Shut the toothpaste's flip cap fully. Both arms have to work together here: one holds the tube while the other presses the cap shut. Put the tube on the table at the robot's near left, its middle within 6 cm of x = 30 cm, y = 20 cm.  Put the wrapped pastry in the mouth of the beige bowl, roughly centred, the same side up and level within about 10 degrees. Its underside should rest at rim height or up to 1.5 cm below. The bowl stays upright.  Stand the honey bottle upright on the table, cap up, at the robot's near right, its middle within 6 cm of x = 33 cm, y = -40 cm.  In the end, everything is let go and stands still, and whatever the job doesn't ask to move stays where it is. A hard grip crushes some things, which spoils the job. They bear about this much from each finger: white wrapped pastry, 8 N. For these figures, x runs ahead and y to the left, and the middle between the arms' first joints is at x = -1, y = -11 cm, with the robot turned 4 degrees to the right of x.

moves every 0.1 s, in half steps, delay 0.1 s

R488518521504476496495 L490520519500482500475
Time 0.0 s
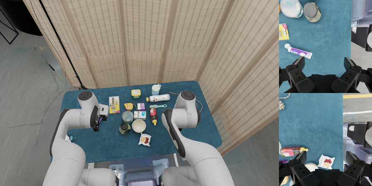C554 R559742358501600499503499400085e561657242 L432741358499600500502500400085e437655242

R478536542509454493495 L482540540500464500475
R468550555511446491500 L476556556500458500479
R472548553509446493500 L478552556500460500489
R474540554509446493500 L479542550500460500500
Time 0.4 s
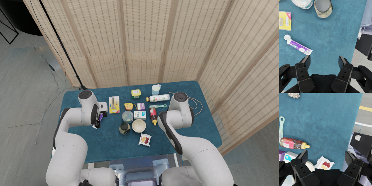C554 R553751369506600508544505410080e563653251 L427752368499600500533500406060e438651254

R474542554511446493500 L479542548500458500500
R472546553511446491500 L479548550500458500500
R473546551511444493500 L480548552500458500500
R473544551509446493500 L479548550500460500500
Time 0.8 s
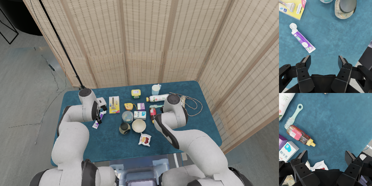C554 R548759378507598517573506432080e564651261 L423760376500600499558500418060e438649268

R472544553509446493500 L478548552500460500500
R472546553511448491500 L479550550500462500500
R470546553511448493500 L479552550500464500500
R473550551509450493500 L479552548500466500500
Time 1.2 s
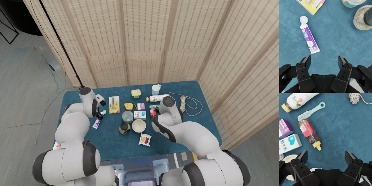C554 R542768388504596526594505465080e562649276 L418770386500600499578499438060e435649284

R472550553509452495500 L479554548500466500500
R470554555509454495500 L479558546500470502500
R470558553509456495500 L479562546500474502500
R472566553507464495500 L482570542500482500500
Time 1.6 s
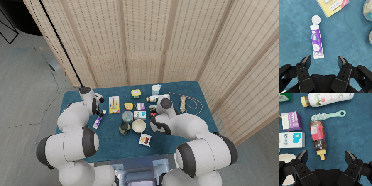C554 R536780400498595533600501503080e557652296 L414784396500600500591499459060e430654301

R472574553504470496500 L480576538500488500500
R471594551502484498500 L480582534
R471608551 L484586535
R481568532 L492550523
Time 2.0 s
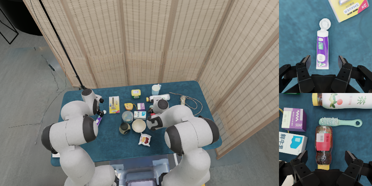C554 R531797408496594533599500512080e551657311 L410798401501600499593499462060e426659312

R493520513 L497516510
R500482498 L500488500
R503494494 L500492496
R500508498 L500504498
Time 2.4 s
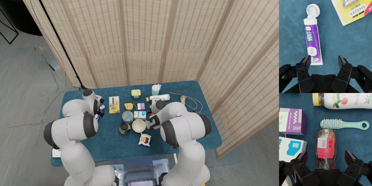C554 R530799410496594534599500512080e549660318 L410800403500600500593500462060e425661316

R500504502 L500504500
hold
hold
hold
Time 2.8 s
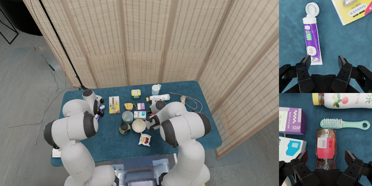C554 R530800410496594534599500512080e548661319 L410800403500600500593500462060e425662317

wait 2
R499522506 L491496533500496500512
R497542514 L479494566500492500512
R496554516500498500500 L476508576500494500508
R495548514 L484526559498494500500
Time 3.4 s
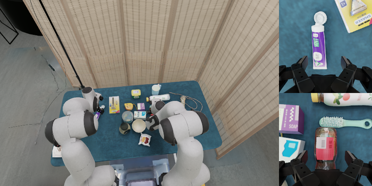C554 R530807412496594533599500513080e547664323 L407800413500600500594500466072e424665321

R499536506 L493550525
R500536504 L499560510
R498530502 L500554500
R498520504 L500538500
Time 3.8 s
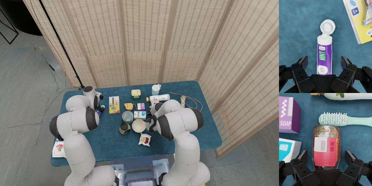C554 R530814412496594533599500513080e546668329 L406811416500600499595500467072e423671329

R498506504502500500460 L500510502502500500460
R498504502502500500460 L500500502500500500460
R498504502502500500460 L500498502500500500460
R500502500500500500460 L500500500500500500460
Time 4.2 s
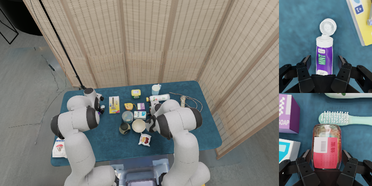C554 R530814412496594534599500513055e545670330 L406812416500600499594500467044e422673330

R500500502500500500460 L500500500500500500460
R500502502500500500460 L500500500500500500461
R500502502500500500460 L500502500500500500470
R500502502500500500460 L500502500500500500473
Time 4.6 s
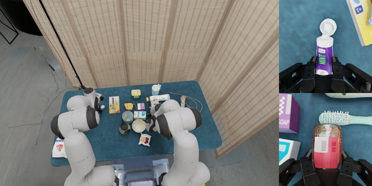C554 R530814412496594534599500513054e545670330 L406812416500600499595500467027e422673330

L500502500500500500473
L500502500500500500473
hold
hold
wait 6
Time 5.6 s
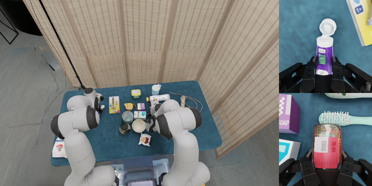C554 R530814412496594534599500513054e545670330 L406812416500600499595500467027e422673330

hold
hold
hold
hold
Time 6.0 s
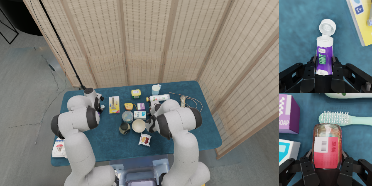C554 R530814412496594534599500513054e546669329 L406813416500600499595500467027e422672330

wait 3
R500472498 L500476500
R500442498 L500454500
R507420489489508507490 L504432496500502498490
R512422477477514512490 L509428493500504498490
R526438466464520518490 L524432484503512494490
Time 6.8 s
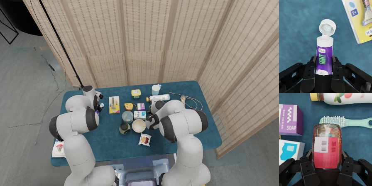C554 R531803410494596526600504507054e551663322 L406802416500600500594500466027e424668325

R526448464460524522490 L533430477505518494490
R519460456457526526490 L543422470507522493490
R521466456459526524490 L544420466507522493490
R527476453459526524490 L550430465505524490490
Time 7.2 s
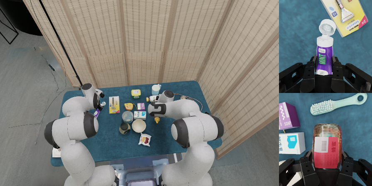C554 R537795402480598500597519483054e561658316 L414788411504600504588498452027e427660314

R529478453457526524490 L552438463505528490490
R529480455457526524490 L558448464507530489490
R527484457459526524490 L560454460509532489490
R527490455459526524490 L561462456509532489490
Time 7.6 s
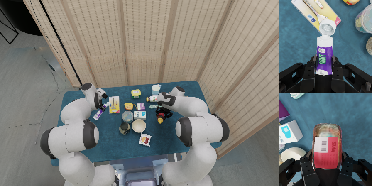C554 R543793393462589476587525457054e567659317 L425778404512599506575495434027e431654301

R527488455459526524490 L563466454509534489490
R529486457457526524490 L567470455509536487490
R527486457457528524490 L569474455509536487490
R527488457459526524490 L569476455509536487490
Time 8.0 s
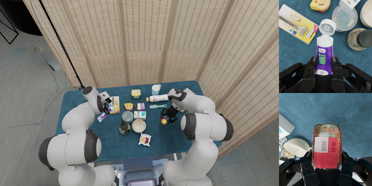C554 R550791383442571460571521433054e575663321 L438773395521597508556495417027e435650290

R529488457461526524490 L571478453509536487490
R528490459461526522490 L571480451509538487490
R528494459461526522490 L571482451511538487490
R526504459466522521490 L571482453511538487490
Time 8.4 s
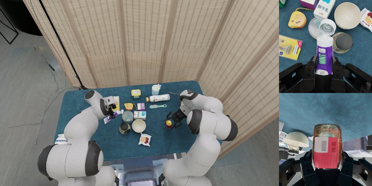C554 R556791374424548456554509416054e584670326 L452770386532595507530497405027e438649281

R526512459468520521490 L571482453509538487490
R526530461472518515490 L571482453509538487490
R526544462478516514490 L571480453509536487490
R514526479489508507490 L541486470507520493490
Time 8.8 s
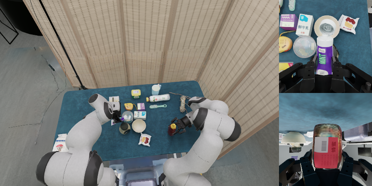C554 R563798365414530459541496409054e592677330 L467767377541591503503502400027e440649274

L513492489502506496490
R495482510 L496496504
R494486503
R496496496 L504494500
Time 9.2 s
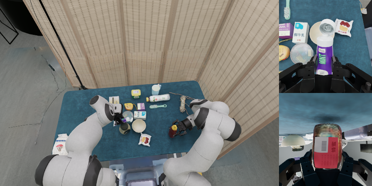C554 R563799364413529459541495409054e594680331 L468767375542591503501503400027e440649271

R498496498 L504494500
R498494504 L502496498
R498494504
hold
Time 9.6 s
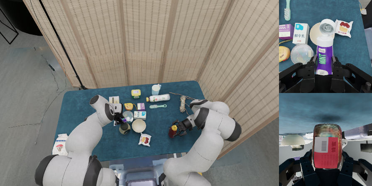C554 R563798364413529460541496409054e594680331 L469766375542591503500503400027e440649271

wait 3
R500510500
R500520500
R500524500
R500518500
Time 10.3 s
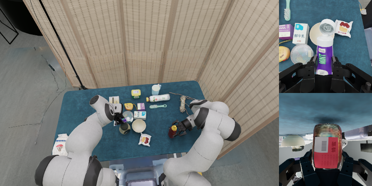C554 R563801364413528460541495409054e595680332 L469766375542590503500503400027e440649271

R502506502502500500531
R502502502502500500531
R500502500500500500531
R500502500500500500523
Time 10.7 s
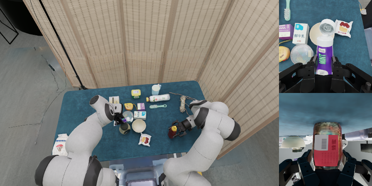C554 R563802364413528460541496409076e595682333 L469766375542590503500503400027e440649271

R500504500500500498513
hold
hold
hold
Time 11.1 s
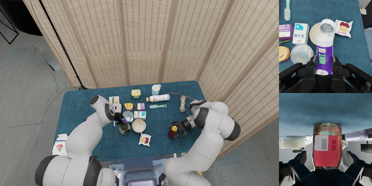C554 R563802364413528460540496409085e595681332 L469766375542590503500503400027e440649271

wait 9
R519464508
R539428516
R540398518499508490500
R525402513496518477500
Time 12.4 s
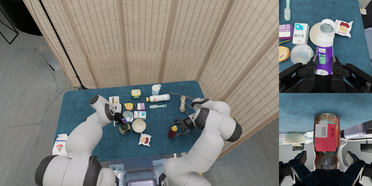C554 R569790367413531462539494408085e591674326 L469766375542590503500503400027e440649271

R492410499496528465500
R476412496494532459500
R450422497494530461500
R428438500496528465500
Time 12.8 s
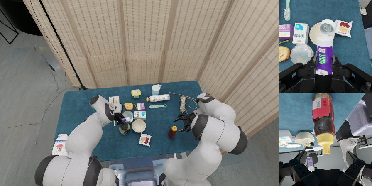C554 R564770367419555479513482402085e575656303 L469766375542590503500503400027e440649271

R397462507497524470500
R381468508497522474500
R373474507496518479460
R376478509498514482460
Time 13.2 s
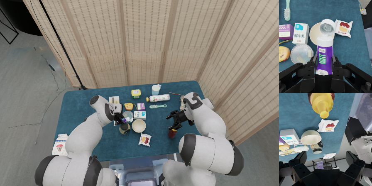C554 R543764369427568488497479402081e561649286 L469766375542590503500503400027e440649271

R376484509497512486460
R374486509499510490460
R374488509499508492460
R376488509499508492460
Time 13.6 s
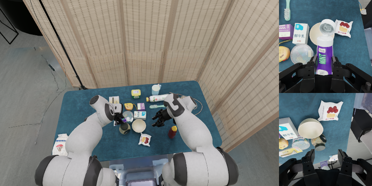C554 R514760370433574492488478403036e552649275 L469766375542590503500503400027e440649271

R374486511499510490460
R372486511499510490469
R425492508499506494479
R477498506500502500489
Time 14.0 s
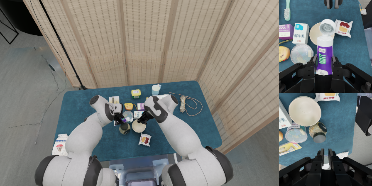C554 R493758371438578495482479404002e550649273 L469766375542590503500503400027e440649271

R515504508
R504502500
R492500499
R496498502
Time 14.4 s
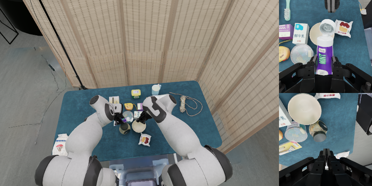C554 R494758372437578494482479404002e550649274 L469766375542590503500503400027e440649271

hold
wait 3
R486512501
R472524499
R469510505
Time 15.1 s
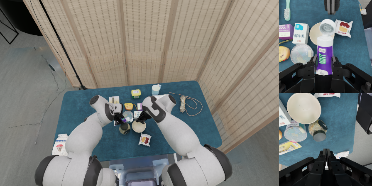C554 R492760372437577494482478404002e550649275 L469766375542590503500503400027e440649271

R475484509
R478464514
R477472508
R475486505
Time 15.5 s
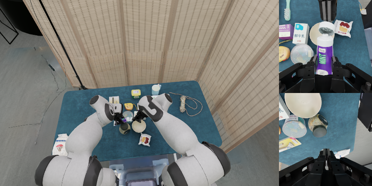C554 R487756374437577495482479404002e550649277 L469766375542590503500503400027e440649271

R475492505
R479502504
R484506502
R492506501
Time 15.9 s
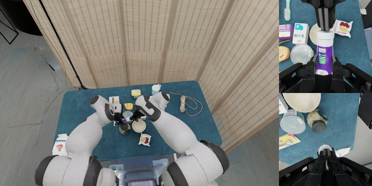C554 R483756375437577494482479404002e549649278 L468766375542591503500503400027e440649271

R496502502
R522486500
R548470499
R543474496
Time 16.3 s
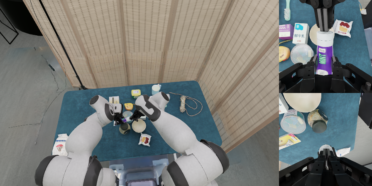C554 R488752375437577495482479404002e550649276 L469766375543590503500503400027e440649271

R517490494
R492508495
R498504500
hold
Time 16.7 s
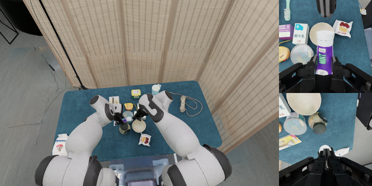C554 R488752374437577494482479404002e550649274 L469766375543590503500503400027e440649271

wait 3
L458524482492490515490
L417550463485480529490
L393562451482478536490
L402556452483478532490
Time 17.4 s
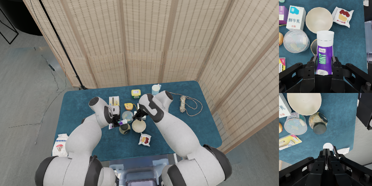C554 R489752374437577495482479404002e550649274 L455774369528596499512495401027e441649271

L406556456483478532490
L406560456483480532490
L413568463485482529490
L421570466487484525490
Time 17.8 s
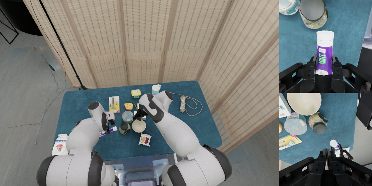C554 R489752374437577495482479404002e550649274 L436786359507599489528487405027e440649276

L429580470492488519490
L434586473492490515490
L450584481495492510490
L459578486497496508490
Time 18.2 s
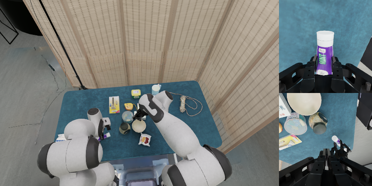C554 R489752374437577495482479404002e550649274 L422805353498599483538485409027e433651292

L478558496
L492544499
L502524504
L502514504
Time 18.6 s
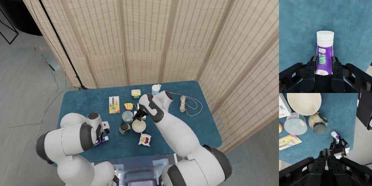C554 R489752374437577495482479404002e550649274 L420813352496599483538486409027e427654301

L500506502500500502529
L500502502500500502529
L500502502500500500528
L500502500498500500520
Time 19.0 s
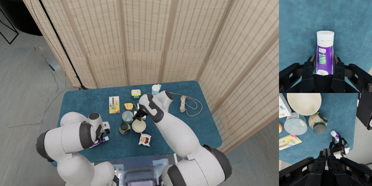C554 R489752374437577495482479404002e550649274 L420813352496599483538486409045e427654303

L502502500498500500511
hold
hold
hold
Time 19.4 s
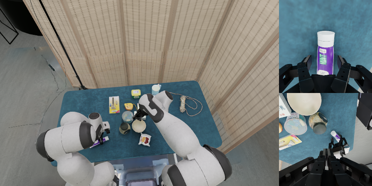C554 R489752374437577495482479404002e549649273 L420813352496598483538486409056e428654301

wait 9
R522526484503500488499 L506456505502496500500
R543550470506498477499 L511414507502494500500
R555566457507500469499 L538382522502486502500
R548560461507500471499 L563388531500476504500
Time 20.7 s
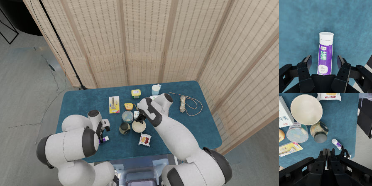C554 R497762368450587498480486403002e548650268 L425797356496599484546488412056e435651290

R550558463509500471499 L586414541502466504500
R550562463509500471499 L584426541502462504500
R552562461509500471499 L587448531503456506460
R550560463507500471499 L598464528503448506460
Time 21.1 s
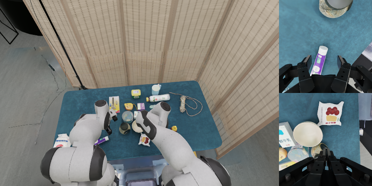C554 R506773362467594502478495402002e546651263 L441783363497599485567490427052e443649280

R552560465507500473499 L610488522503444506460
R550562465507500473499 L615500518504442504460
R550564467507500473499 L618512506500444500467
R547566471507500475499 L621516497499450494477
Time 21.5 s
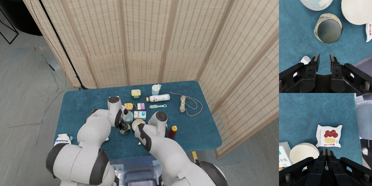C554 R517785354486599507479504402002e544652262 L465782366501599486592494461013e445650282

R540570478506500479499 L604534485497464490487
R536576484506500483499 L586550481499476488500
R531580491504500484499 L564570481499488490500
R524584497503500488499 L552578483501496492500
